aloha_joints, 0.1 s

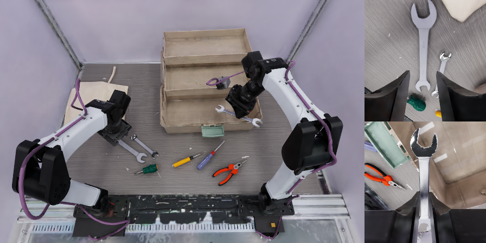R joints 11 100 91 -74 -18 -49, 315 -217 169, 6 34 -94, 88 -47 -11, 15. L joints -17 85 57 -55 -21 -70, 257 258 86, 21 30 -93, 81 -58 0, 47. Camera -112 -5 864, 49 1 -87, -1 -100 -1
[-0.294, 1.482, 0.993, -0.960, -0.367, -1.228, 0.52, 0.185, 1.742, 1.597, -1.290, -0.319, -0.849, 0.17]

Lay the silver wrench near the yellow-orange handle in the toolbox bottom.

[-0.294, 1.482, 0.993, -0.960, -0.367, -1.228, 0.51, 0.390, 1.971, 1.936, -1.487, -0.406, -1.019, 0.00]
